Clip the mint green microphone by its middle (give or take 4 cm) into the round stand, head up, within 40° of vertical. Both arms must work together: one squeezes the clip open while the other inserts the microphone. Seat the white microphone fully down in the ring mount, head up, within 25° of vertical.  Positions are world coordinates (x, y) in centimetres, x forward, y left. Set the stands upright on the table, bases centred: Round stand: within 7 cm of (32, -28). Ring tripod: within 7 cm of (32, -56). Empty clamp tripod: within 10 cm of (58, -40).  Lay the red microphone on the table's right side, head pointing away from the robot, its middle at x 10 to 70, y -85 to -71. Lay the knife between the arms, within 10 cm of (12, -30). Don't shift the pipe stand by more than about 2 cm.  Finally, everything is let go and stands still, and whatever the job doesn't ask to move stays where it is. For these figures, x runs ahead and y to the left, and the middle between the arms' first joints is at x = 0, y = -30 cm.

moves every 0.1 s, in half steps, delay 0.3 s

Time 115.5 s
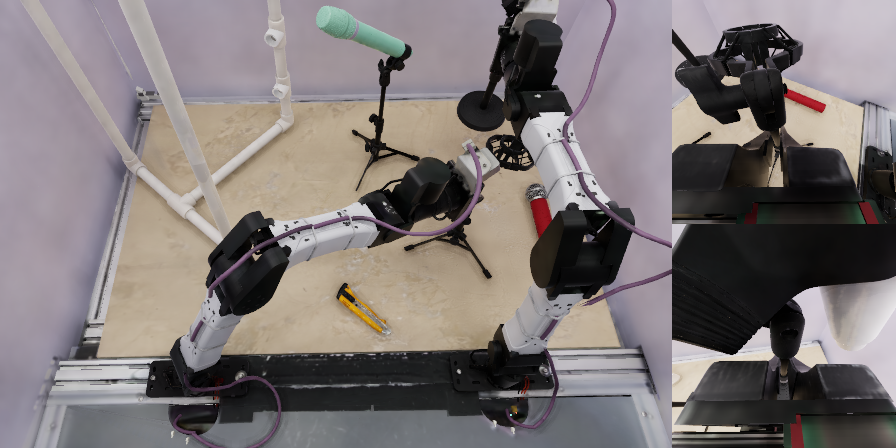C561 R584655439512515598599499488010 L574692373586524544546497411009

R499488506508500502491 L503506507
R499488506506500501491 L503506507
R499490506506500501491 L503506507
R501488506506500499491 L503506507
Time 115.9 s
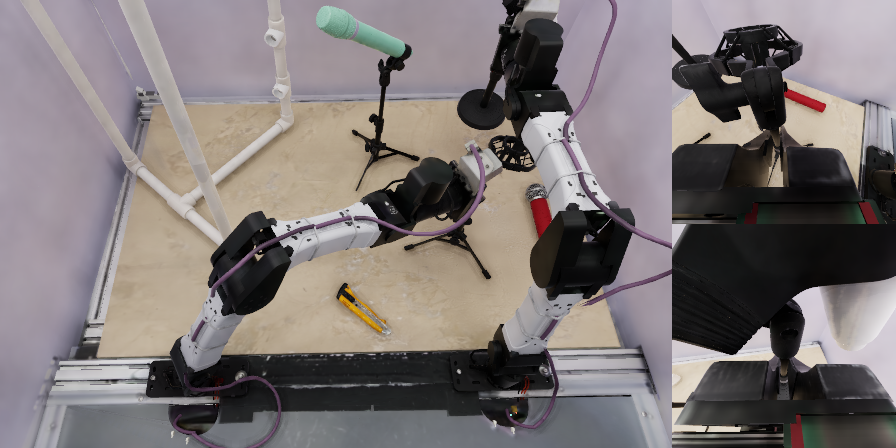C561 R584654439512515598599499488010 L575693373586525544546498411009

R499490506506500499491 L503506507
R499490504506500499491 L503506507
R499490504506500499491 L503506507501498504540
R501490504506500499491 L503506507501498504540
R501490504506500499491 L503502507501498504537
R501490504506500499491 L504456507508498494505
R501490504506500499491 L504440507509498490500
R501490504506500499491 L504442507509498490500
R499490504506500499491 L504442507509498488500
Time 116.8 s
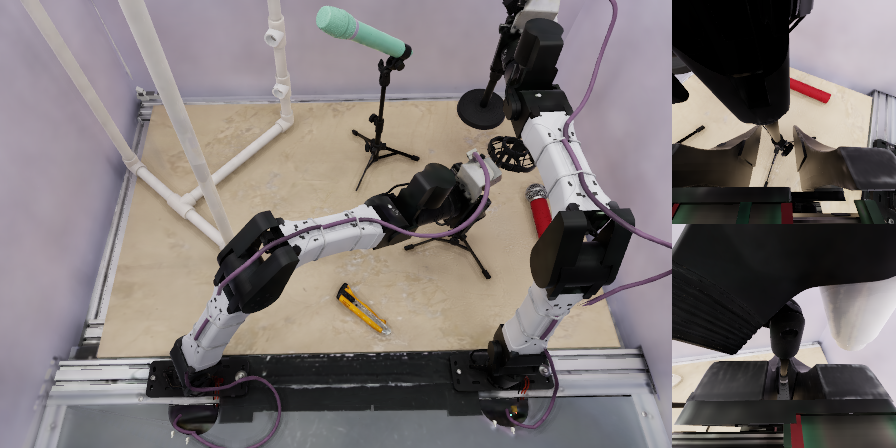C561 R584654439512514598599499488010 L574701373584533543546498411049

R499488506506500499491 L505444505507498487500
R499488504506500499491 L507446506507498487500
R501490504506500499491 L505448503507500487500
R479488493506494501491 L485448492507500489500
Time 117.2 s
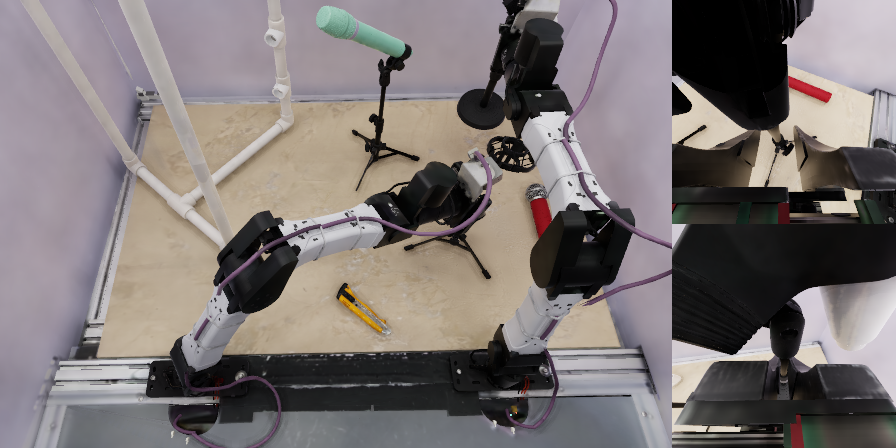C561 R584654439512514598599499488010 L574701373584534543546499411050

R457486484504490501491 L464454479504500491500
R420486463502480500491 L431454463504500493500
R386484445500472500491 L407458451503500495500
R362484425498466500491 L394468451504498493500
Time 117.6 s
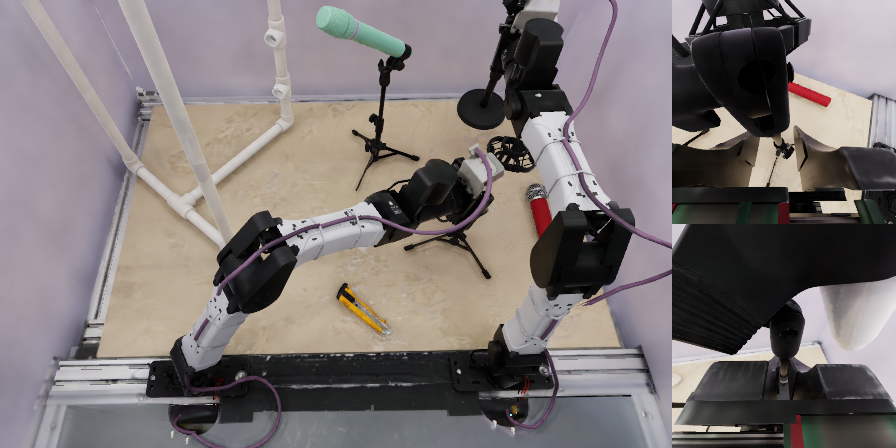C561 R584654439512514598599499488010 L574697374584530544546500411050

R355482417498464500491 L391480456506494491500
R360492412496464499491 L389498464507490489500
R367508411494464499491 L389510472509486488500
R373528411490466498491 L386514478509484486500
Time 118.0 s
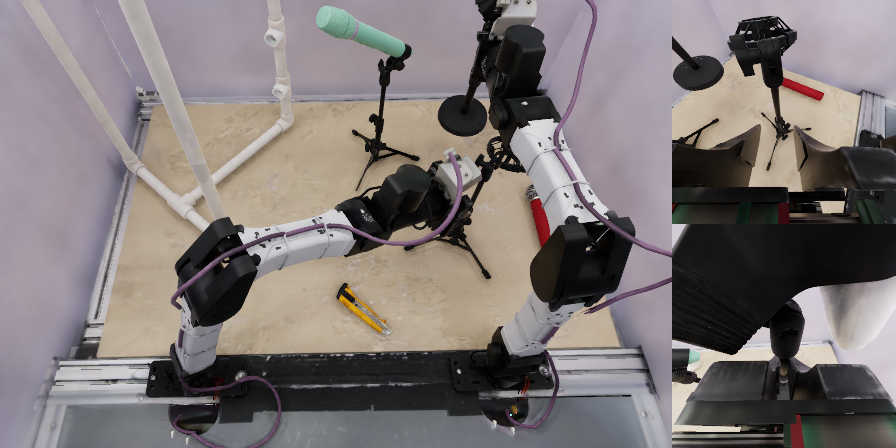C561 R568652432501515599600499499010 L561690366585527545546500411050

R375544409488466497491 L381510481510482484500
R380556406488466497491 L375504483512482482500
R385560405490468498491 L369500482513482480500
R391564403492468498491 L360502482515480479500
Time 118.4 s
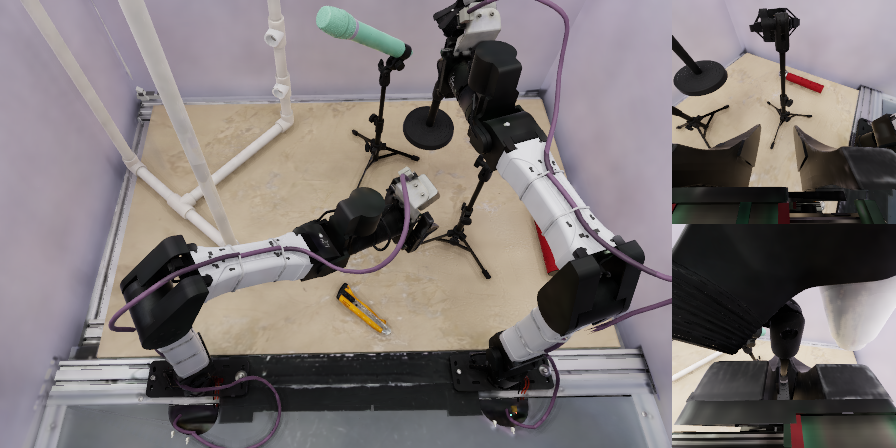C561 R547650418482515597598500518010 L544690359584521550551501414050

R396560402496470499491 L354506482515480479500
R401558403500472502491 L356512485513480480500
R407556404501474504491 L360512486512480482500
R414554410503476507491 L376516487509484486500
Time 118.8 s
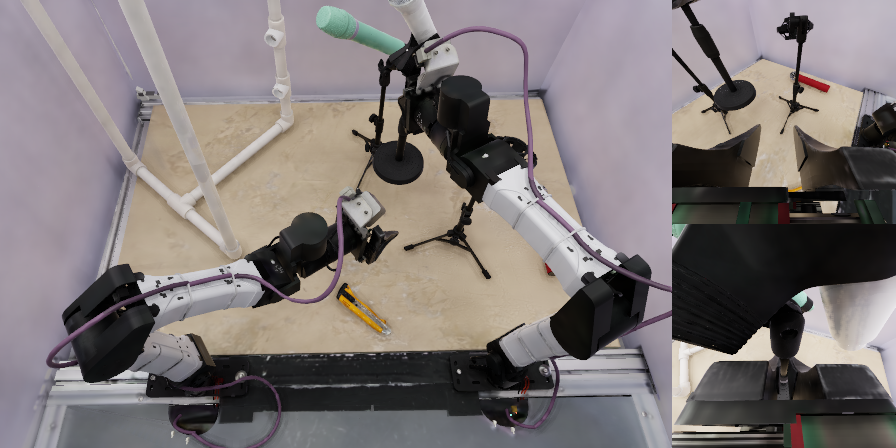C561 R527660400463522590592499538010 L521688355580508559559501419050

R422554414504478507491 L390524489509486490500
R433556427504482507491 L412532490503490495500
R441558437504486507491 L429542489500496498500
R458562459504492507491 L449546488496500501500
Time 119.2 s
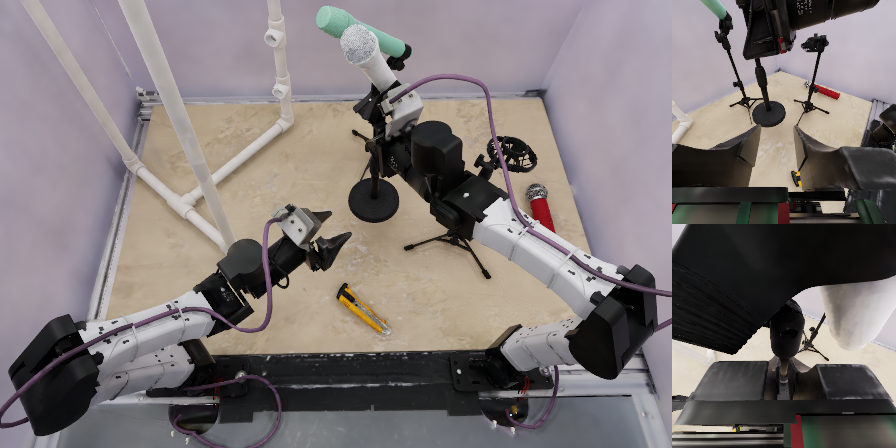C561 R514669385450524583586498552010 L502685354574494567567501426050

R472564477504498507491 L460556489493502504500
R487564493504502507491 L470562489488504506500
R493564503504504507491 L472566489486504507500
R494560507504504507491 L483568492484506509500
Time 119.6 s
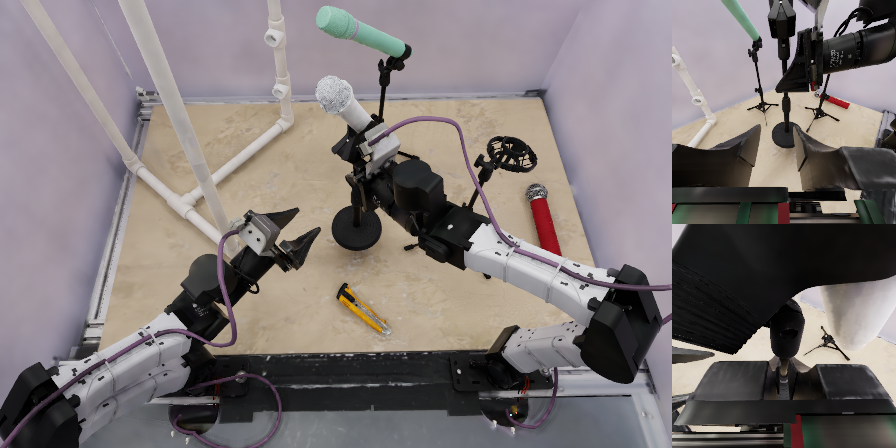C561 R505680374441524577579499561010 L488681353567482572573502432050

R490562506503502507491 L497568493482506508500
R488560506 L508570494481508510500
R488560507 L509570496479508510500
R488550506 L509568496481506510500
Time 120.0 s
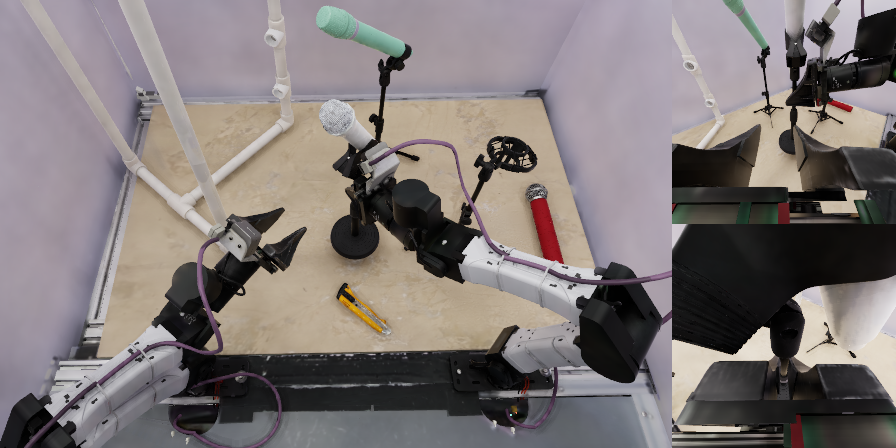C561 R506686373442521578580499560010 L483679353566479572574502433050

R491542504 L507566496482506508500
R491532504 L506558499484504509500
R491532502 L504540499488504506500
R493534503 L502516500493502503500
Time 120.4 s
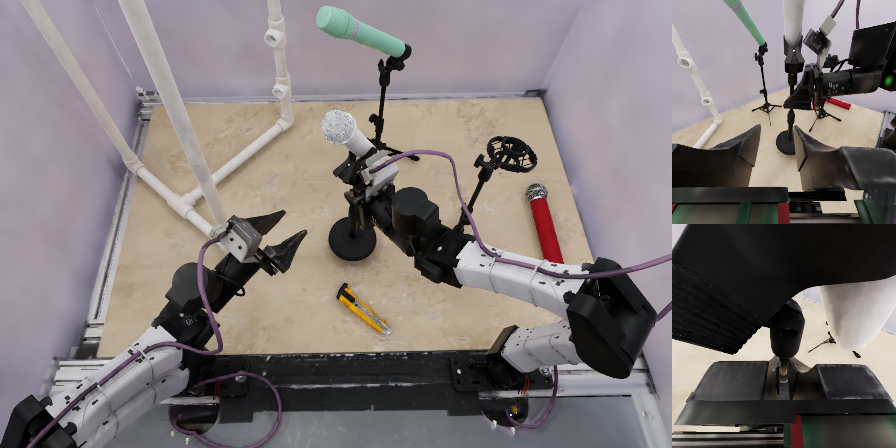C561 R506690374441520579580499560010 L483682352567481572573502432050

R493538503
R494536501 L500494500
R496526499 L498492500
R496504499 L498492500
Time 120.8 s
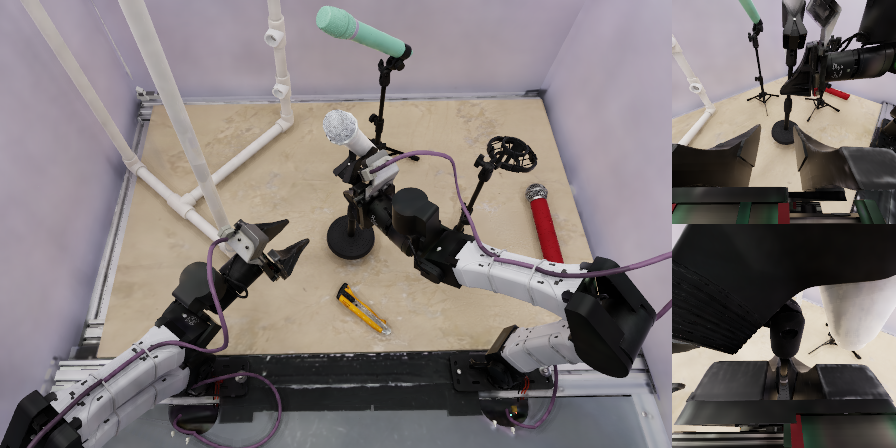C561 R505690374441518579580500560010 L484689352569489571572499430050

R496488501 L498492500
R496488501 L500492502
R498488501 L500494502
R498488501 L500496502
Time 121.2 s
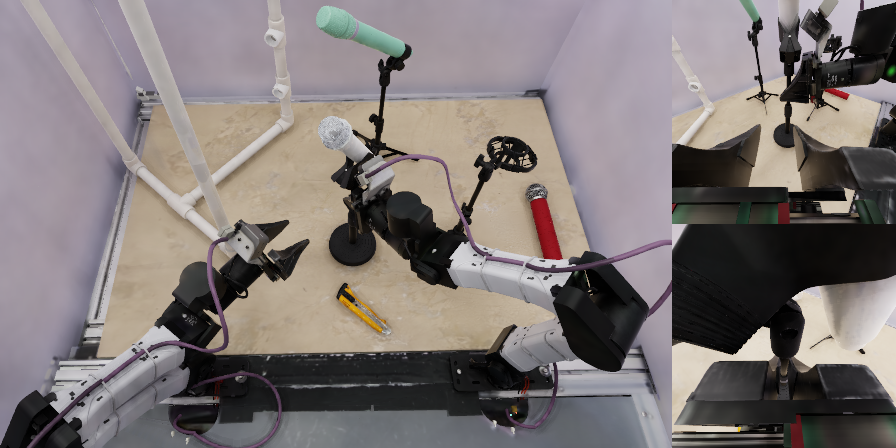C561 R505696374442523579581500559010 L484689352569489571572499430050

R498488501 L500494502
R498488501 L500496502
R498488501 L500496502
R498488501 L500496502
R498488501 L500496502
R498488501 L500496500
R498488501 L500496500
R498488501 L500496500
R498488501 L500496500
R498488501 L500496500
R498488501 L500496500
R498488501 L500496500
R498496501 L500496500
R498502501 L500496500
R498502501503500503533 L500496500
R497502503503500503533 L500496500
R497504503502500500529
R505540497491500488500
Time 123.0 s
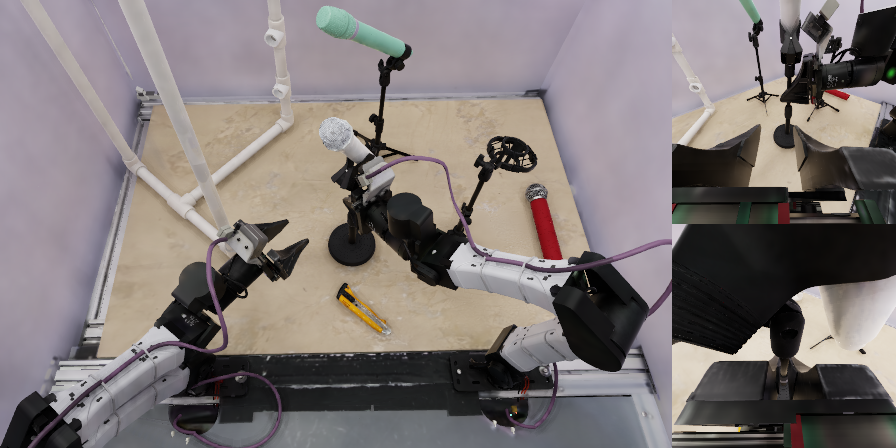C561 R505695374442520579580500559012 L484689352569489571572499430050

R510560494484500480500
R510568494483500477500
R512568494483502477500
R524560477483502477500
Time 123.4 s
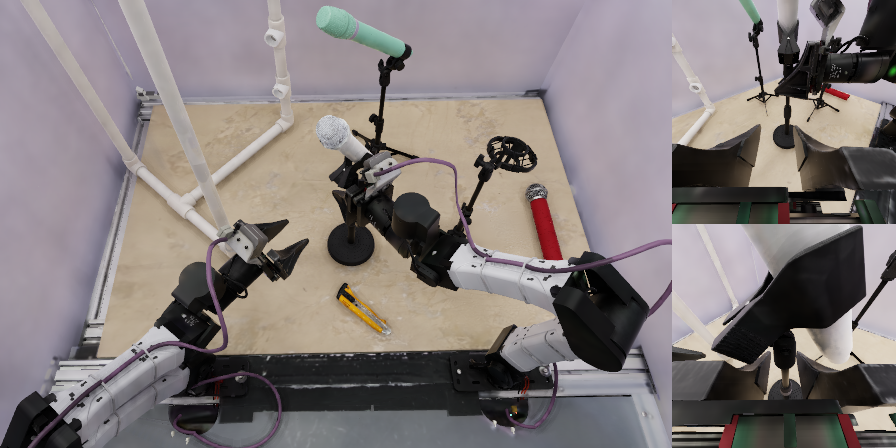C561 R503687375440508580580504560042 L484689352569489571572499430050

R536552461483502477500
R555530433485500478500 L509500506
R570512410489500479500 L518502512
R565478415499500471513 L534508522
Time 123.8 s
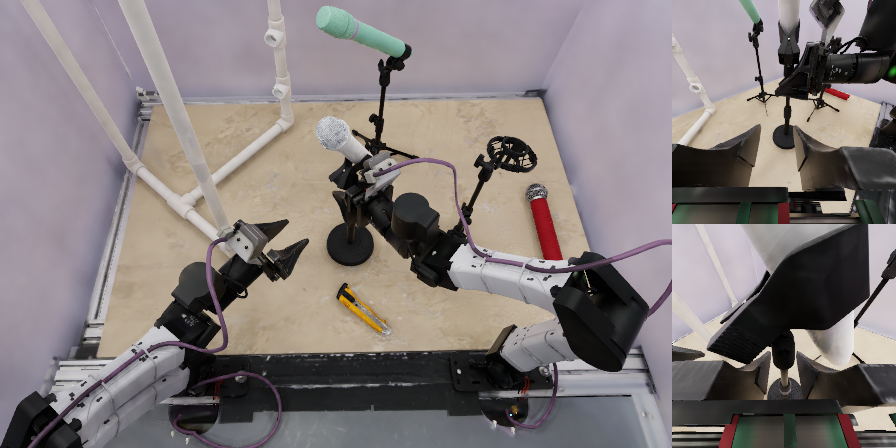C561 R504688374441510580581503559042 L484689352569489571572499430050

R551456432507502461513 L543510528
R532450458516502448517 L552504533
R520436476523502444509 L551492535510498494500
R515440487527502445510 L553482537512498491500
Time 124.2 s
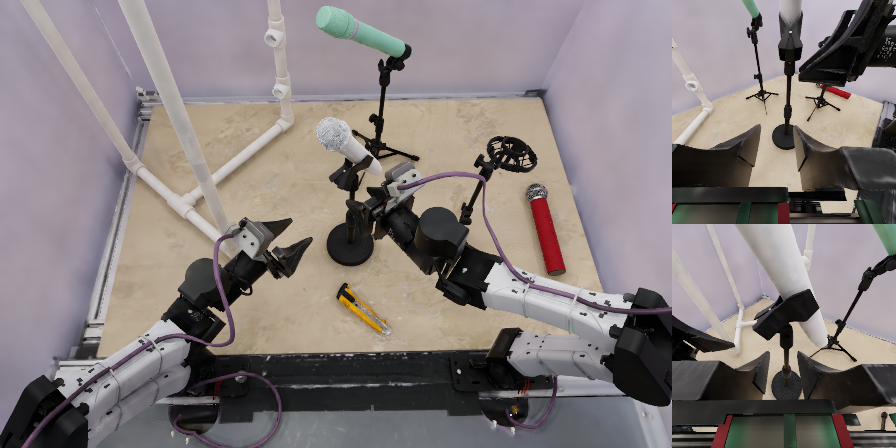C561 R511676363440504580580502560049 L486692354570491571571498430050

R514448493529500445505 L551476537514498491500
R509464498526498449505 L548470534515498489500
R501474502525498453500 L545472529514498491500
R497488503520496457500 L540480524512498493500
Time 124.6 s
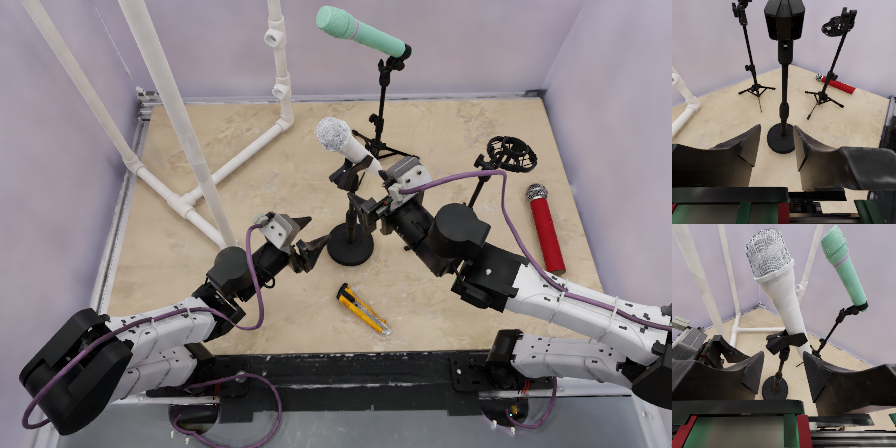C561 R512656358440497580579481558065 L496699360570496571571498429050

R491500504517496461500 L536488521510500494500
R486510505513494464500 L529490517507500496500
R483516504510494467500 L525492514505500497500
R483524504504494472500 L517490506
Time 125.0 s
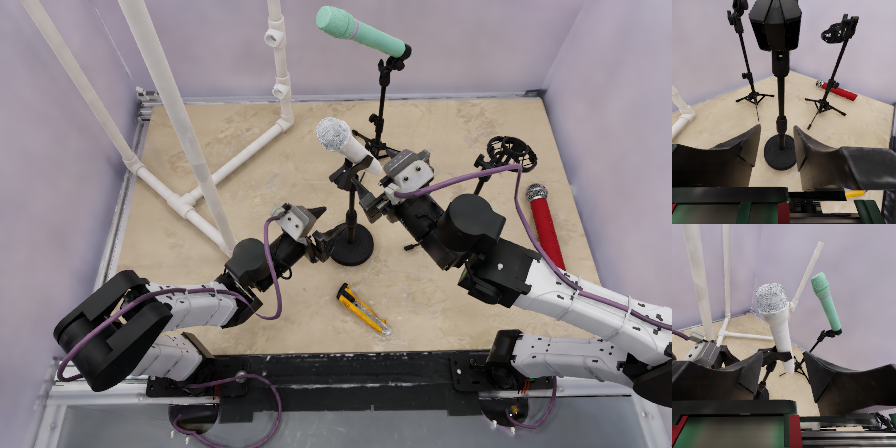C561 R513647358440491579577466554067 L502697364570492571571499429050

R483528502499494477500 L510490500
R485532503496494481500 L504496499
R485532501496494483500 L502498499
R485532501496496483500 L505498497
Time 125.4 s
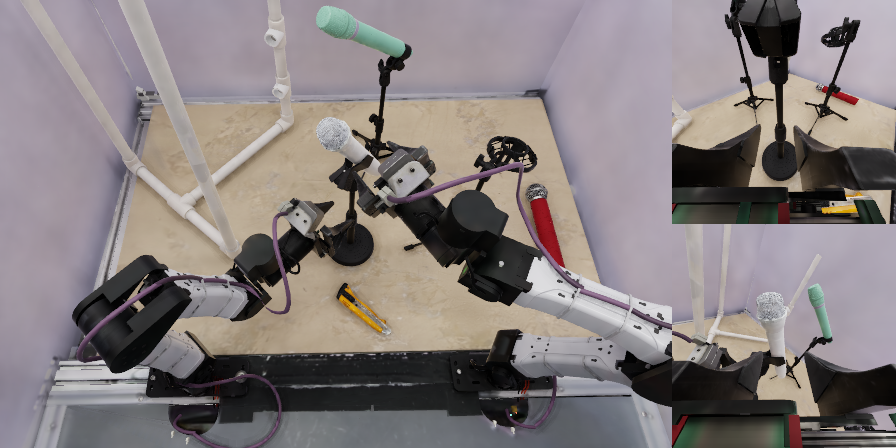C561 R513644359439490579574457551067 L505697367570490571571499429050

R487532503494496482500 L504500499
R487532501493496484500 L504500499
R492528500495496486500 L502500499
R498522500496498491500
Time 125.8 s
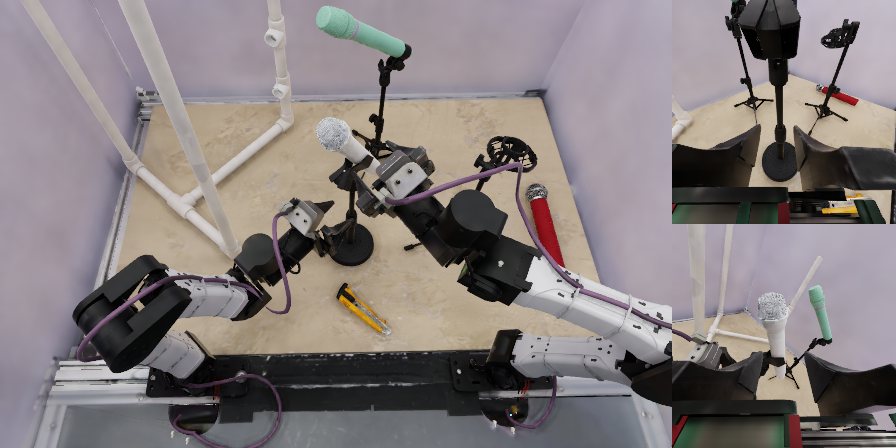C561 R512644359439490578573455552067 L505697367570489571571499429050

R500514500497500493500
R502510500
R502506500
hold
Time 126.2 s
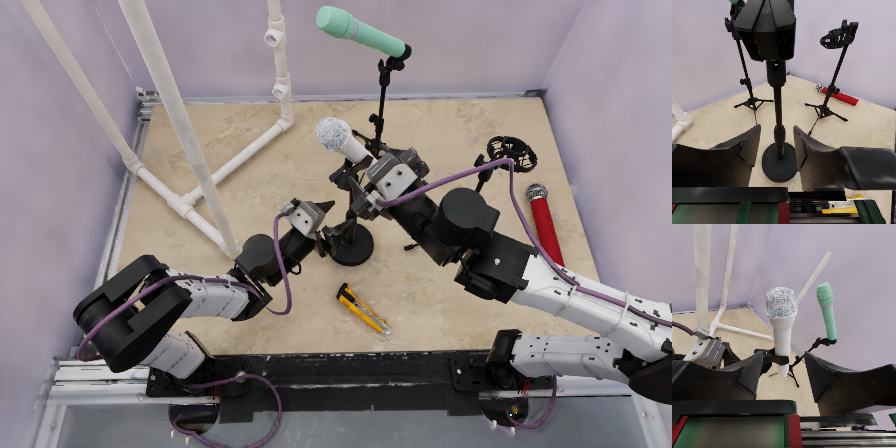C561 R511647359437495577569452554067 L506696367570489571571499429050

hold
hold
R487498520500510500500 L515494514
R471498536502516500500 L532486528
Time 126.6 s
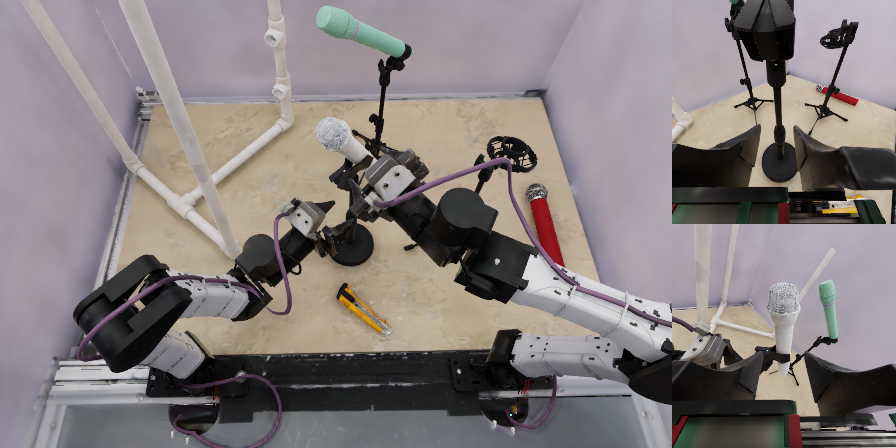C561 R511648358436497577568452554067 L506696367570489571571500430050

R458496550502520500500 L546484540
R459488554503518503500 L547490544
R468474550504514507500 L529506527
R476462548507510512500 L513516515495500505500
R488462532507506512500 L501518502495500505500
